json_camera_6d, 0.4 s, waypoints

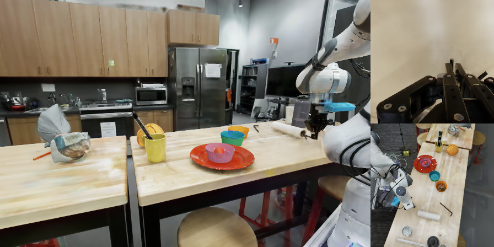R 638 64 888, 0 97 24, -96 7 -26, 9. Camera 330, -1 -97 -24
{"arm": {"position": [0.638, 0.064, 0.888], "rotation": [0.270, 0.225, -0.936, -0.963, 0.068, -0.261], "gripper": 0.009}}

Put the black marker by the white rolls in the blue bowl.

{"arm": {"position": [0.631, 0.051, 0.881], "rotation": [0.259, 0.228, -0.939, -0.966, 0.072, -0.249], "gripper": 0.000}}
